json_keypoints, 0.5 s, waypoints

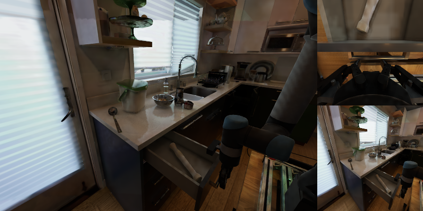R 280 86 -77, -8 0 -100, 0 -100 0, 64. Camera 238 585 432, 62 -69 -37, -74 -67 2
{"arm": {"points": [289.0, 86.0, 42.4, 279.9, 127.8, -77.3, 279.9, 43.9, -77.2]}}

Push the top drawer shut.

{"arm": {"points": [305.7, 86.0, 42.2, 296.6, 127.7, -77.5, 296.7, 44.0, -77.4]}}
